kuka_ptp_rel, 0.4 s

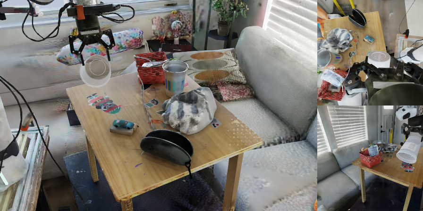R joints 28 -30 5 -137 -25 97 -61, 358 97 182, 11 -46 -88, -99 -17 -4, 83. Camera 417 -823 647, 13 80 -58, 99 -16 0

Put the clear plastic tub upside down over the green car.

PTP_REL {A1 -0.92, A2 4.04, A3 5.44, A4 1.39, A5 -10.27, A6 -7.15, A7 3.04}
GRIP(59.5)
